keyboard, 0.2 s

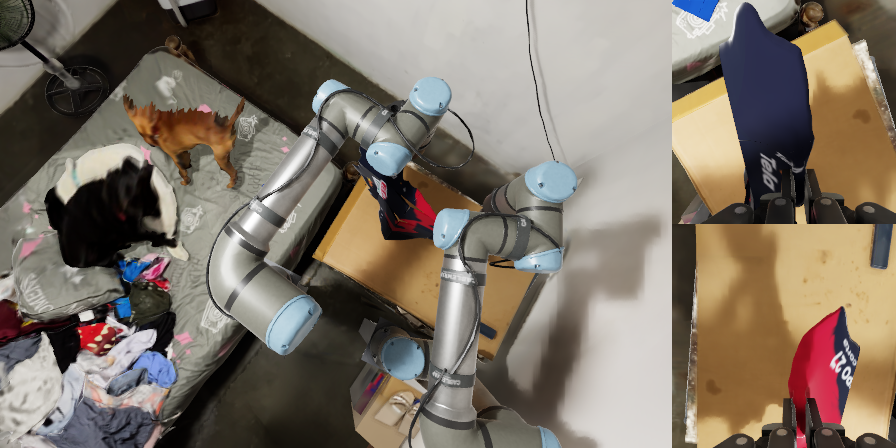R 377 860 203, 0 100 -1, -45 -1 -90, 9. L 179 863 362, 0 100 0, 83 0 56, 9. Camera 1635, 0 98 22, 100 0 0

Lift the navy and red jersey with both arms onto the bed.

R> a11 r8 w5 x9 L> a11 r8 w5 x9
